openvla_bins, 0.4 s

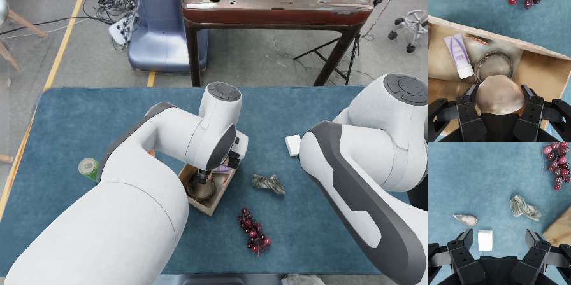R 281 47 662, -1 39 92, -98 17 -8, 74. L -26 88 750, -14 58 80, -23 76 -60, 59. Camera 875, 1 -39 -92

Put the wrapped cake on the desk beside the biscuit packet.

133 112 170 128 128 128 223 130 107 89 128 128 129 178
